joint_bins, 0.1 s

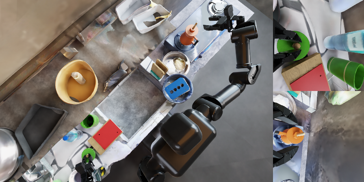R joints 42 -73 -72 -73 -34 45 63, 372 -757 457, 76 8 -64, 10 -99 0, 70. L joints 50 55 43 -101 36 29 -40, 326 563 181, 59 -23 -77, -36 -93 0, 24. Camera 245 97 1472, 13 -13 -98, -71 -70 0

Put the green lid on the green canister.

128 128 128 128 128 128 128 189 134 127 146 115 131 142 123 0
